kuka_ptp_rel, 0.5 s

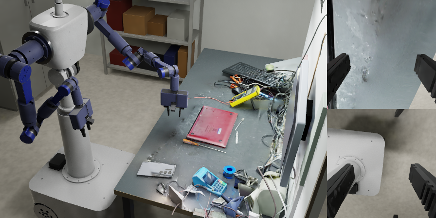R joints -95 97 75 -147 -13 131 -2, 232 -244 164, 11 1 -99, 11 -99 0, 51. L joints 25 106 -44 -43 -31 97 38, 571 136 104, 0 0 -100, -99 -17 0, 57. Base. Head 0 36. Camera 1104 -1434 1272, -29 77 -56, 93 36 0

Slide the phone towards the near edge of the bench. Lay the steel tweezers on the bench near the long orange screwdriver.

R: GRIP(50.3)
L: GRIP(55.8)
SET_base({forward 24.4, left 1.0, turn_left 0.00})
